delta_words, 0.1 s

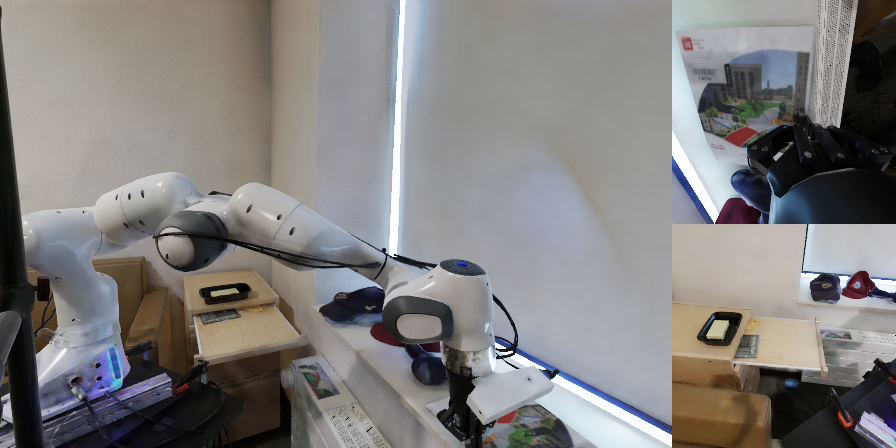R 265 474 548, 17 98 8, -93 18 -31, 9. Camera 543, 0 13 99, 100 -2 0

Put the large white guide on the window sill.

R right 4 down 2 near 7 tipnear 1 ccw 1 tipright 1 close 9
